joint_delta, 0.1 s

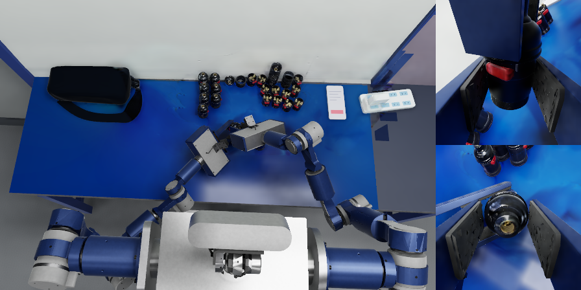R joints -73 92 61 -109 16 88 11, 436 -24 130, 42 45 -79, 46 -85 -24, 37. L joints -72 -98 136 -93 58 11 -1, 450 -4 98, 77 -60 -22, -58 -52 -63, 35. Camera 1 37 1297, 30 0 -95, 5 -100 1

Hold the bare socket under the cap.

R487517516499487504518516 L500499502499498497498465
